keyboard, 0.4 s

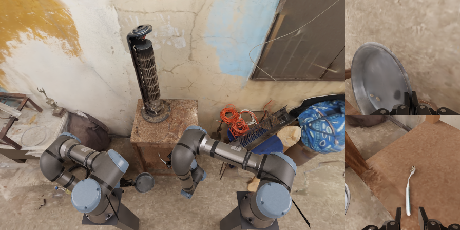R -67 1506 604, -50 78 38, 69 9 72, 26. L -341 1611 456, 62 78 10, -77 63 -9, 6. Camera 1149, -2 83 56, 100 3 0

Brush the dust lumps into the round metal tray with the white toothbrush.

R> r1 x1 L> a67 r63 w8 q15 x6
